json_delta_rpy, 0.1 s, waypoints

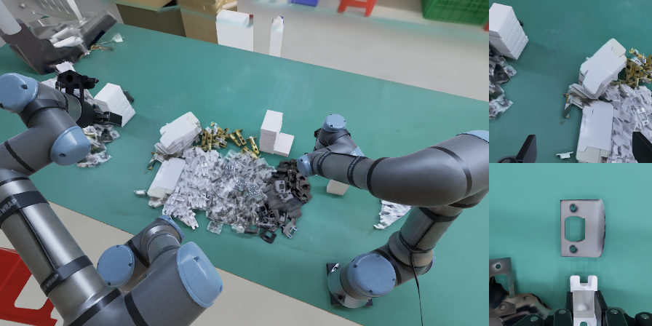R 480 -312 27, 0 0 -100, -19 -98 0, 23. L 376 428 439, 49 -2 -87, -3 -100 1, 88. Camera -142 -27 1057, 53 3 -85, 3 -100 -2

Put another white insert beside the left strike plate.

{"right": {"position": {"x": 0.0, "y": -0.2, "z": -0.4}, "rotation": {"roll": 0.0, "pitch": -0.2, "yaw": 0.7}, "grip": 0.48}}
